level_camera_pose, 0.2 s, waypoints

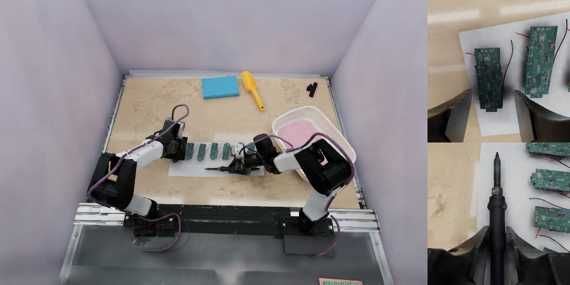R 55 951 386, -90 44 -1, -1 0 100, 23. L -187 949 450, 6 90 43, 99 0 -14, 55. Camera 977, -2 88 48, 100 2 0
R514738347410544499499500600023 L453737362506590543599500486055

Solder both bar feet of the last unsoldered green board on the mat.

R514739347410544500500500600000 L452740361504592539599501488055
